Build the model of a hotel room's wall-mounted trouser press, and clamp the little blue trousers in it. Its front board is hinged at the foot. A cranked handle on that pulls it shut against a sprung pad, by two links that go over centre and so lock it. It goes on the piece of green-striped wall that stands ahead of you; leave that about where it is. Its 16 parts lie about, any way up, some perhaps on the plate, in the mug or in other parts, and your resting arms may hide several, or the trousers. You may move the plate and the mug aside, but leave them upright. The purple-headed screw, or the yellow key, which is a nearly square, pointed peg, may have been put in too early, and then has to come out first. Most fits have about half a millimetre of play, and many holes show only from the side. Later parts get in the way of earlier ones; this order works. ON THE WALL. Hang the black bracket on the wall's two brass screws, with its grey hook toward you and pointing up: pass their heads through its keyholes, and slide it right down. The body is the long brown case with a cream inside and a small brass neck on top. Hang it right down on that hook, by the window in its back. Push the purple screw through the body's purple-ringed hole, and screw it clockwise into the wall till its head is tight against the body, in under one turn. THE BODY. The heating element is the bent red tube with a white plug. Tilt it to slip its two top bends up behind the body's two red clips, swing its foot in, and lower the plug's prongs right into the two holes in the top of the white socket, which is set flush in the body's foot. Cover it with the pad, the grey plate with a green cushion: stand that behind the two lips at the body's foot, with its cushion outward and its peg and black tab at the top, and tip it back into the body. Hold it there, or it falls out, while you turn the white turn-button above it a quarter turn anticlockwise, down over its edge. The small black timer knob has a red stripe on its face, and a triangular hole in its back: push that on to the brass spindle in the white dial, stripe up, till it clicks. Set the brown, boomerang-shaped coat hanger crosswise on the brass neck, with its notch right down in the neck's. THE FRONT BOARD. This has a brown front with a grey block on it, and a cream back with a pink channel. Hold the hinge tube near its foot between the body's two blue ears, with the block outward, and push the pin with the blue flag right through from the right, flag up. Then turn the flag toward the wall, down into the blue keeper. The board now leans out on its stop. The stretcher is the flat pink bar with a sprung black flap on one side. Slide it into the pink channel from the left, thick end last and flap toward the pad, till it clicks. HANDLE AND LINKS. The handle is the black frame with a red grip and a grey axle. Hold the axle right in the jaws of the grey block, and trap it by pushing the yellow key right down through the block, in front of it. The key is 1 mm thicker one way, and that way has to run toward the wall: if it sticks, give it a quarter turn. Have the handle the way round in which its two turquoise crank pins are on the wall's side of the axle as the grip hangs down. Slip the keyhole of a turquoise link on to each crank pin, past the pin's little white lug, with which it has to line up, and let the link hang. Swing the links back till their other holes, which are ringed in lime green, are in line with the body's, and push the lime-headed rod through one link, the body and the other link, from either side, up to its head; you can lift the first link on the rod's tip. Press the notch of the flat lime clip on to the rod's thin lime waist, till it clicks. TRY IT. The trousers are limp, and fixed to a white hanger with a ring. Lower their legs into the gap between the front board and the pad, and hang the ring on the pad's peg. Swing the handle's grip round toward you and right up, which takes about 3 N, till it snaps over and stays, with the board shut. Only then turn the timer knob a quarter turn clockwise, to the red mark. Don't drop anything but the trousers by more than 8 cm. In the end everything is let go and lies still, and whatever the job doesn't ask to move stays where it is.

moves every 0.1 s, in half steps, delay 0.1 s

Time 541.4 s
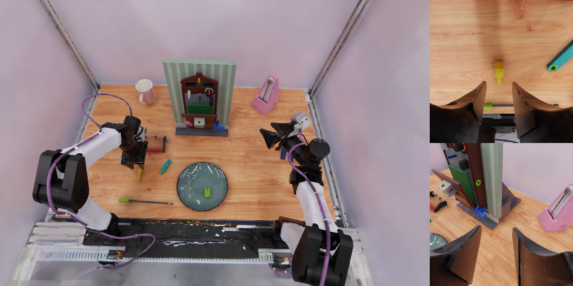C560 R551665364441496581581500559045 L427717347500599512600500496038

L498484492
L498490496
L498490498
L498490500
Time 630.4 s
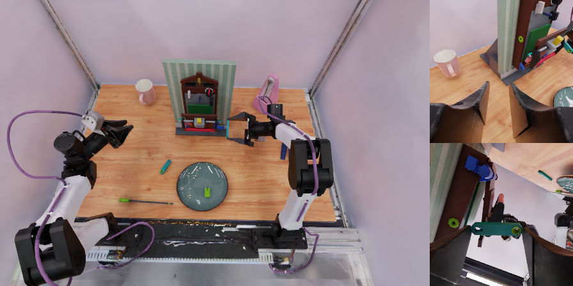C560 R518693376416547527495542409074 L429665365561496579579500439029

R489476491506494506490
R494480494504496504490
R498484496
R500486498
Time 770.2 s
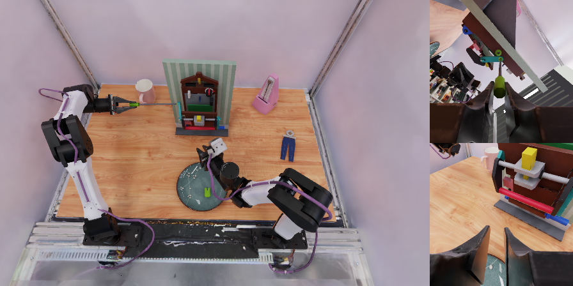C560 R491690356445499583583500555019 L424681401592527528498432573015

L518484497504504506490
L512488499
L508494498
L506498498
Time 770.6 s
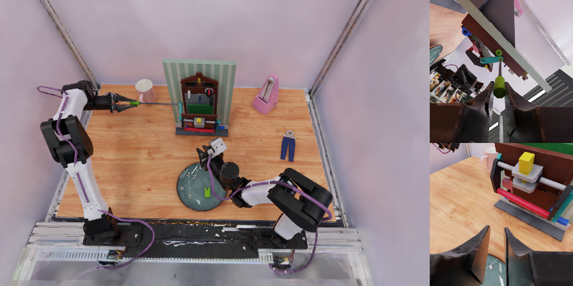C560 R491690356445499583583500555019 L425679401591529528501429570015

L506496498
L506496500
L504496500
hold
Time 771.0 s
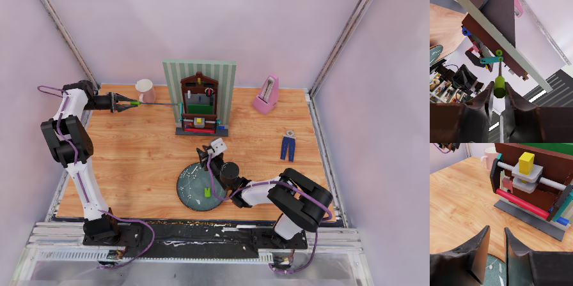C560 R491690356445499583583500555019 L426678401591529528502428570015

hold
hold
hold
hold
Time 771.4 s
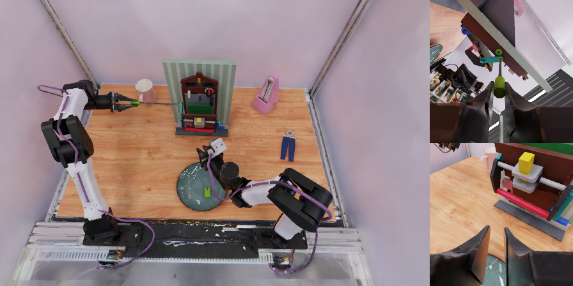C560 R491690356445499583583500555019 L426678401592529528502429570015

hold
L502500500
L504500500
L508500498
L510498497
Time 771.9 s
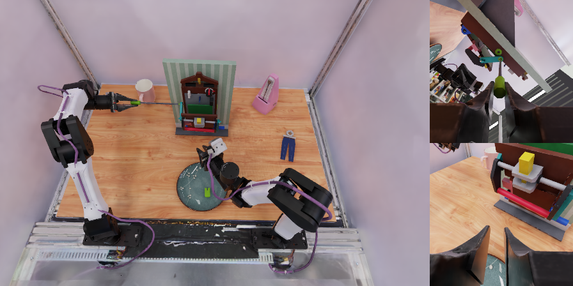C560 R491690356445499583583500555019 L426678401592529527501429571015

L514498495
L514496495
L514494495
L514494495
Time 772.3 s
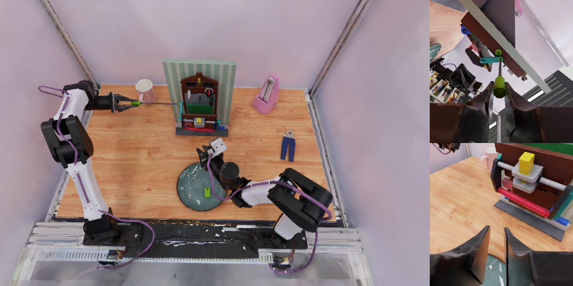C560 R491690356445499583583500555019 L426678401591529528501430571015

L514494495
L514496493
L514494495
L514496495
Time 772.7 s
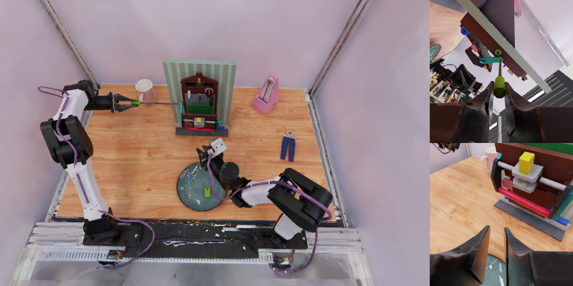C560 R491690356445499583583500555019 L426678401591529529500429571015

L514496495
L514496495
L506496498
L502498498
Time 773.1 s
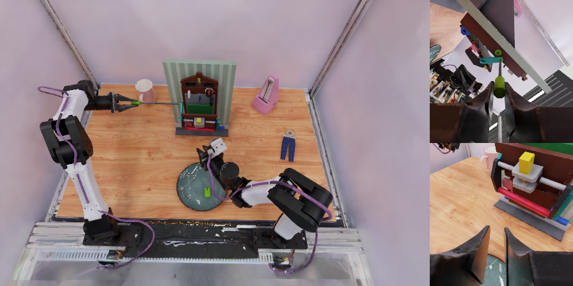C560 R491690356445499583583500555019 L426678401591529529500429571015

L496498500500500500490
L490500503
L490500503
L490500503502498502490
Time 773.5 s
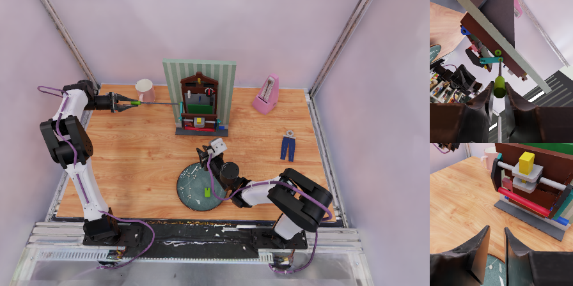C560 R491690356445499583583500555019 L426678400591530529501430571015

L490504503502496504490
L492508502500496508490
L492506500501494510490
L492506502503494512490
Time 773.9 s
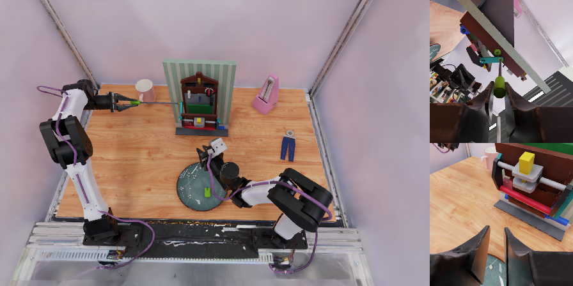C560 R491690356445499583583500555019 L426677400591530529501430571015

L492508502503494514490
L494510504503494516490
L494514504501494516490
L494514504501494512490
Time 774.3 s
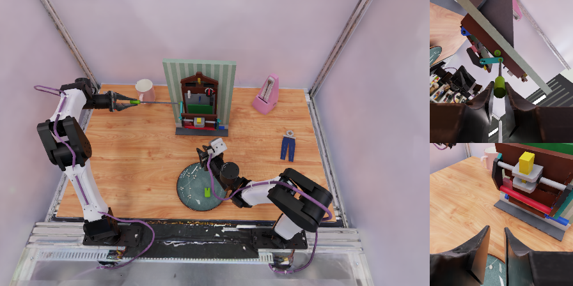C560 R491690356445499583583500555019 L426676400589533531502429571015

L494516504501496512490
L496518506501498510490
L496520506500498508490
L496518504500498508490
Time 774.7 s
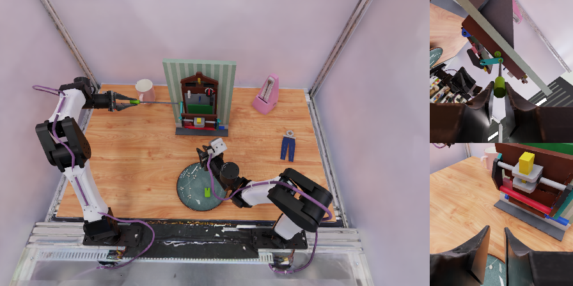C560 R491690356445499583583500555019 L426676400588535532503430571015

L496516504500498506490
L496512502
L496510502
L496508502
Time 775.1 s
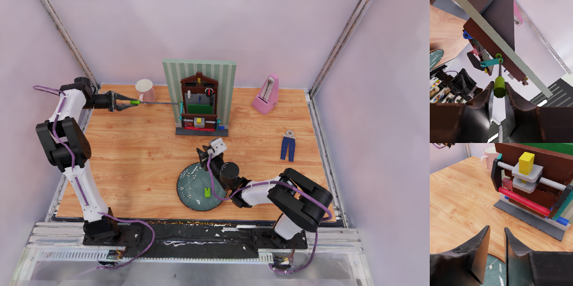C560 R491690356445499583583500555019 L426677400587536532503430571015

L496508500
L498508500
L498508500
L498506500
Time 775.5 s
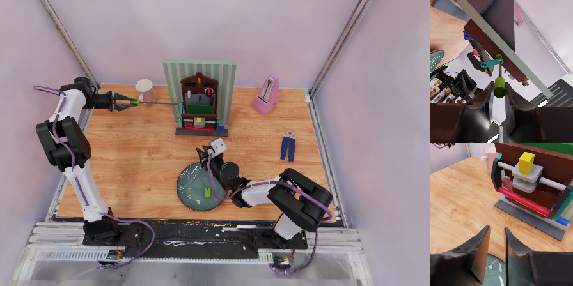C560 R491690356445499583583500555019 L426677401587537533503430571015

hold
hold
hold
hold
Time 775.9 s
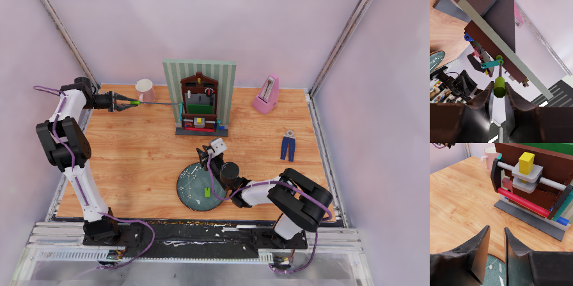C560 R491690356445499583583500555019 L426678401587537533503430571015

hold
hold
hold
hold
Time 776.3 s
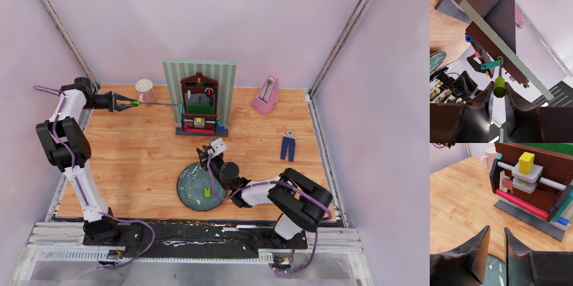C560 R491690356445499583583500555019 L426678401586538533504430571015

hold
hold
L496500498
L490504501
L490504501
